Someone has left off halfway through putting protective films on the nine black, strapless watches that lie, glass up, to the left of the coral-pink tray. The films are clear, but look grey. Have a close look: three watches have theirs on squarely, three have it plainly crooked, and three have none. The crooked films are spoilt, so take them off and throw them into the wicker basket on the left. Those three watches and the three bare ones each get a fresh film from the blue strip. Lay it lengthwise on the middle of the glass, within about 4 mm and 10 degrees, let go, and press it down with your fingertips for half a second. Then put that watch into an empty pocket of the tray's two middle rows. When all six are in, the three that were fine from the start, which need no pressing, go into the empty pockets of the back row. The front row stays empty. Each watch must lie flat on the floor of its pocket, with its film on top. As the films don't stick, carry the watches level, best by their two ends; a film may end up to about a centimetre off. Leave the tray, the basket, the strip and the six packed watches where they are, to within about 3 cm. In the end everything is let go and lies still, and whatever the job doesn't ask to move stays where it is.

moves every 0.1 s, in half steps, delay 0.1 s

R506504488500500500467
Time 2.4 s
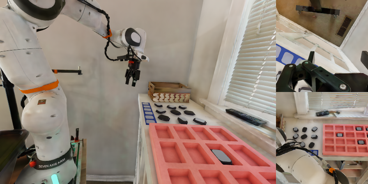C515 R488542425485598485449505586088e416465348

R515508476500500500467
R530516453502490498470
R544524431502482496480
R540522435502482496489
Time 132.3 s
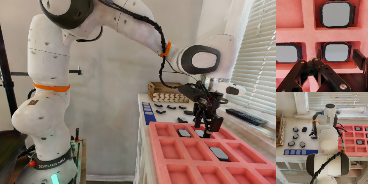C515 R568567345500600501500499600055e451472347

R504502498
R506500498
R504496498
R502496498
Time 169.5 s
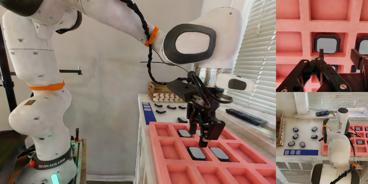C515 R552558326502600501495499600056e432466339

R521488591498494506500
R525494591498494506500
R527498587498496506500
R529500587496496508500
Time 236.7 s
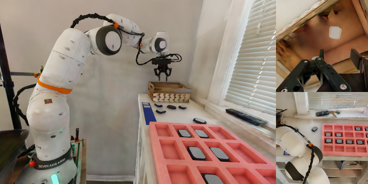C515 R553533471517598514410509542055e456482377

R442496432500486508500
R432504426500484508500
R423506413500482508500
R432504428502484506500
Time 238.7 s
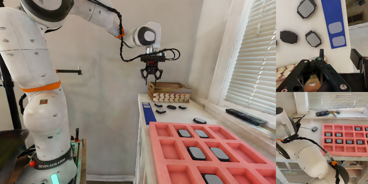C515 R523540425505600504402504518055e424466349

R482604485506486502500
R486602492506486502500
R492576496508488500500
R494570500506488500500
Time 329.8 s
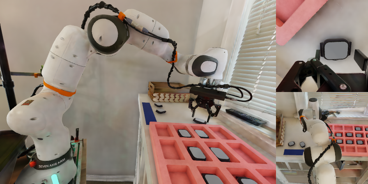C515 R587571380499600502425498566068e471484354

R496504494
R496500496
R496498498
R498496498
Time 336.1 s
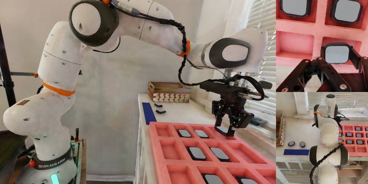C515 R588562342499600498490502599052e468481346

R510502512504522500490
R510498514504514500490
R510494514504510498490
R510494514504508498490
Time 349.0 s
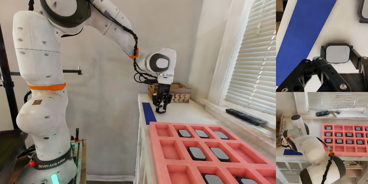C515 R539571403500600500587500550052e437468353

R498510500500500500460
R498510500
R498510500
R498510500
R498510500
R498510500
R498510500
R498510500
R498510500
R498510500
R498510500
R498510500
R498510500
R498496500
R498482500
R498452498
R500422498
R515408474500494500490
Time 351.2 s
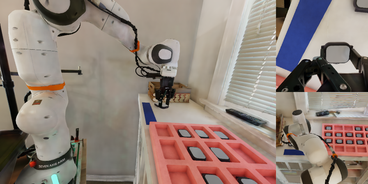C515 R542561397500600500585500553052e435467351

R551472420502474502490
R555478418500474502490
R557480420500472502490
R558482426500472502490
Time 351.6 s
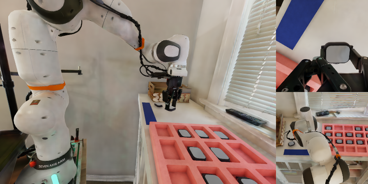C515 R548559385500600500579500562052e436467349

R560482424500472502490
R563482422500472502490
R562482424500472502490
R563482422500472502490
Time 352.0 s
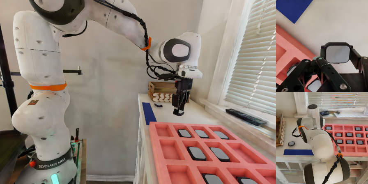C515 R556559371500600499569500573052e440468348

R565482422502472502490
R562482424502472502490
R562482424502472502490
R564482426504472502490
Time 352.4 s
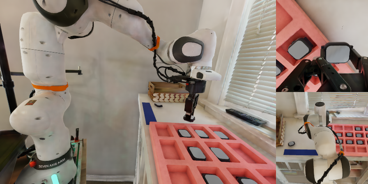C515 R563559360500600498560501580052e445469348

R562482428504472502490
R564482428504472502490
R566482428506472502490
R564484432506474502490
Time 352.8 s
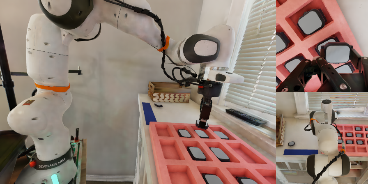C515 R571559345500600497548503588052e451472346

R566484430508474502490
R566484430508472502490
R568484432508472500490
R564488436506472500490
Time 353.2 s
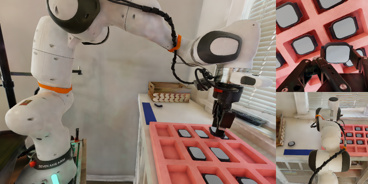C515 R578558333500600497537503593052e458475345

R560490446506472500490
R551492456506474500490
R543490471508480500490
R537492479508480500490
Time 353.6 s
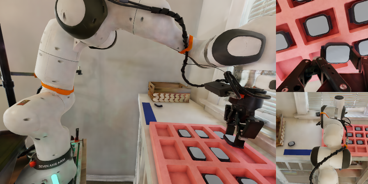C515 R583560324500600497526503597052e464479343

R532494485508478500490
R528496487508478500490
R526496491508480500490
R524498495508478500490
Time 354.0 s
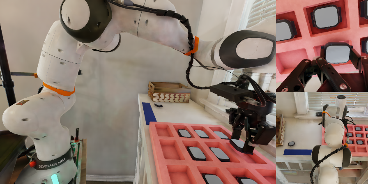C515 R586561321499600497517503599052e467481342

R522498497508474500490
R520498501508474500490
R518498505508476498490
R516496507508480498490
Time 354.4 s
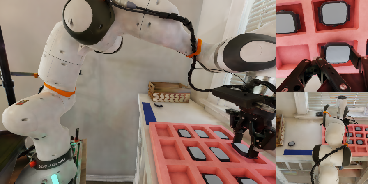C515 R587563319498600496506504600052e469482342

R518492509508486498490
R518490509508490496490
R518490507508494496490
R516490507508494496490
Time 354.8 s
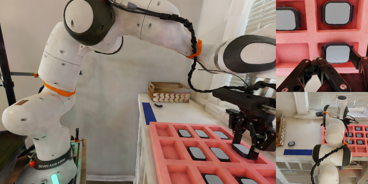C515 R587563319498600496501504600052e469482341

R516490507508496496490
R516490505506496496490
R512492502
R508494502
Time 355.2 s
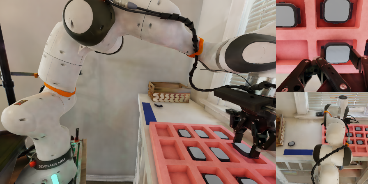C515 R588562320500600499499501600052e469482341

R502498502
R500500502
hold
hold
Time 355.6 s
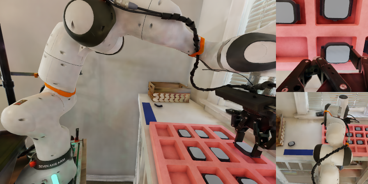C515 R589562320500600500499500600052e470483341

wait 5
R498502500
R500506498
R500512498
R500518498
R500522498
R498524498
R498522498
R498522498
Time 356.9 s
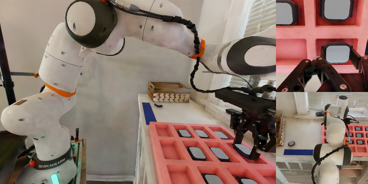C515 R589565320499600500499500600052e471484341

R500518498
R500516498
R502512498
R502510498
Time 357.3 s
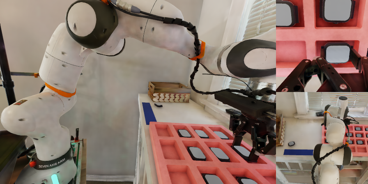C515 R588566320498600500499500600052e471484341

R502510498500500496514
R502510498
R500508500
R498504500500500498496
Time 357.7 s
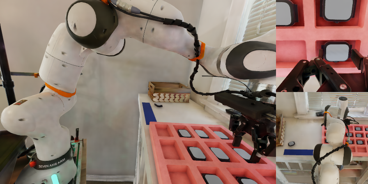C515 R589567320499600500499500600063e471484341

R498502500500500498492
R496502502500502500491
R494500502
R496494502
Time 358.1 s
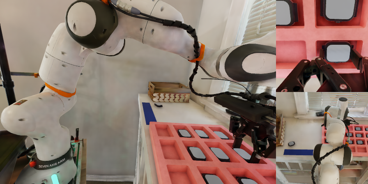C515 R589568320500600500499500600055e471484341

R496492502
R496492502
R496496502
R496498502
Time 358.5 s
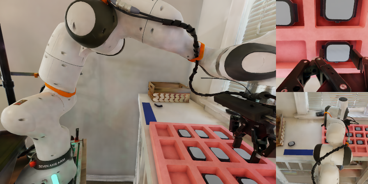C515 R589567320500600500499500600055e471483341

hold
hold
hold
hold
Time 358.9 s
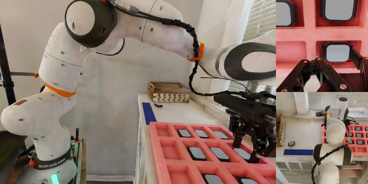C515 R589567320500600500500500600055e470483341

hold
hold
hold
hold
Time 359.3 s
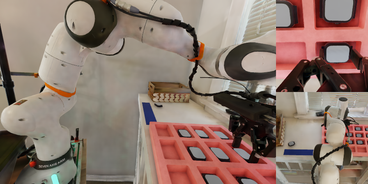C515 R588567320499600500500500600055e470483341

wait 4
R502490498
R502482498
R502470498
R504460498
R498452512500496500500
R491446528
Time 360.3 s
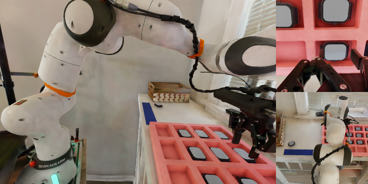C515 R588563321499600500500500600055e469482341

R480458551498492500512
R472472571498492500512
R466488577498492500510
R457500579496492500500
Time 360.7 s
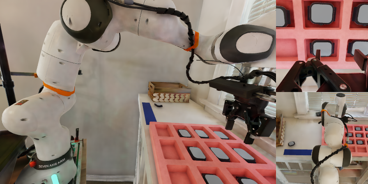C515 R585556331499600502496498600068e466480343

R454504577496492500500
R454506575496492498500
R456506575494492496500
R458506575494492496500
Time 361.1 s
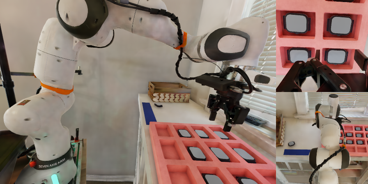C515 R579556345497600503493497600068e460476346

R458506575494492494500
R460504577494492494500
R460504575494492494500
R462504575494492494500
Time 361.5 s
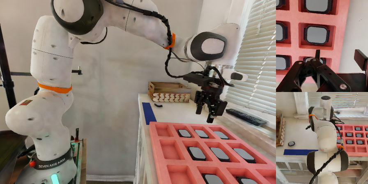C515 R572556358497600502489497599068e455473348

R464504575494490494500
R464504575494490494500
R466504575496492492500
R466504575496492492500
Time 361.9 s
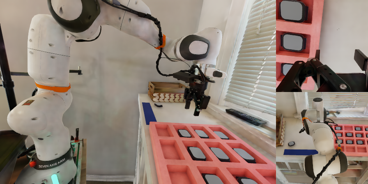C515 R565556372496600502484498599068e450472350

R466504573496492492500
R468504573494492492500
R468504575494492492500
R470504575496492492500
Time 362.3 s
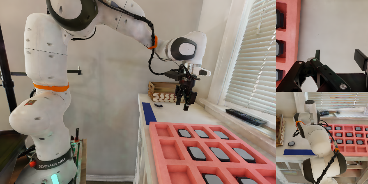C515 R559556386496600502481498598068e446470352

R470504577496492492500
R472502575496492492500
R472502575496492492500
R474502577496492492500
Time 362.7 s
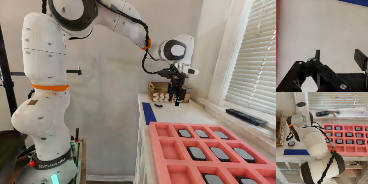C515 R552556399496600501477498597068e444470354

R474502577496492492500
R476502577496492492500
R476502577496492492500
R476508577498492492500
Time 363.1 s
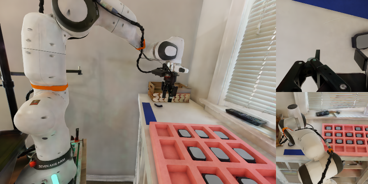C515 R547556411496600501474498596068e443470355

R477512579498492492500
R481516579498492492500
R494516554498494494500
R505534540498494494500
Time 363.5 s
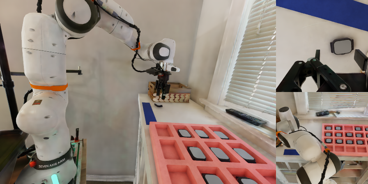C515 R539557424497600501470498595068e442470358

R513548526498494494500
R515556522498494494500
R515548518498494494500
R518542513498494492500
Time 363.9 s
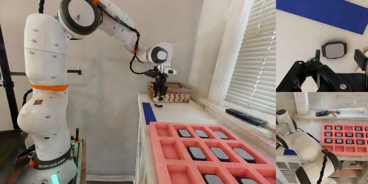C515 R538562427496600501468498595068e443470359

R520536507498492492500
R520534505498492492500
R518532503500492494500
R518530503500490494500
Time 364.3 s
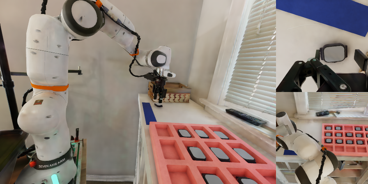C515 R538566428497600500467499594068e444471360

R518528503500488494500
R520526503500486494500
R520524503500488494500
R520522503500488494500
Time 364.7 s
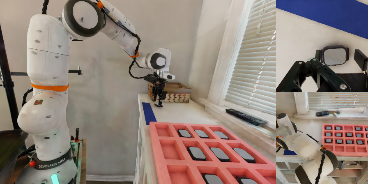C515 R538569428497600500464499593068e445471360

R520518503500490494500
R520514503500490494500
R520510503500492494500
R520508503500492494500
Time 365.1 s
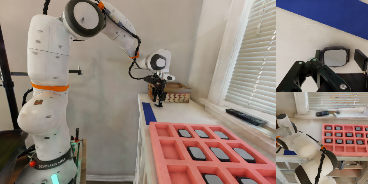C515 R538570428497600500463499593068e445471360

R520508503500492492500
R520508503500492492500
R516508503500494494500
R510508500
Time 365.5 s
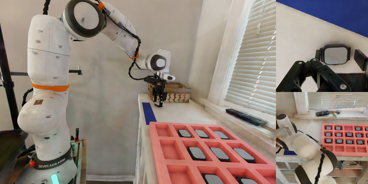C515 R539571429499600500460500592068e446471360

R506504500
hold
hold
hold
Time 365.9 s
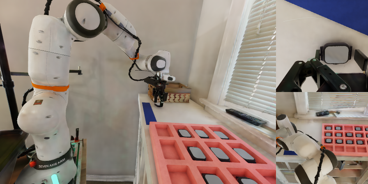C515 R540572429500600500459500591068e446472361

hold
hold
hold
R498500498500498500488
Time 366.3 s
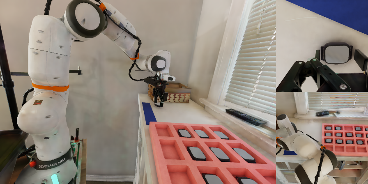C515 R540572429500600500459500591068e446472361

R500500496498496500488
R500504496498496500491
R498508498
R498508498
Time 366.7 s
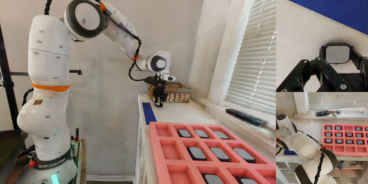C515 R540572429500600500458500591056e446472361

R498508498
R498508498500500502460
R498508498500500502460
R498508496500500502460
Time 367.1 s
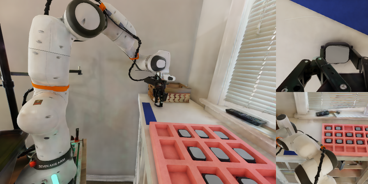C515 R540571429501600500458500591053e446472361

R498506496500500502460
R498506496500500502460
R498506496
R498506496
R498506496
R498506496
R498506496
R498506496
R498506496
R498506496
R498506496
R498506496
R498506496
R498506498
R498492498
R498478498
R498448496
R500418494
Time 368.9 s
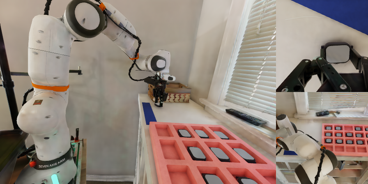C515 R541571428500600499457501590052e446471360

R509406474500504502490
R513404456
R516418448502506500490
R518440437504506500490
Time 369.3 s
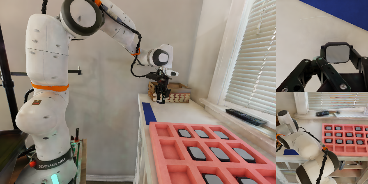C515 R543563423500600498459502591052e444471358

R520458431504506502490
R520470425504508502490
R512476442502506502490
R510478442502506502490
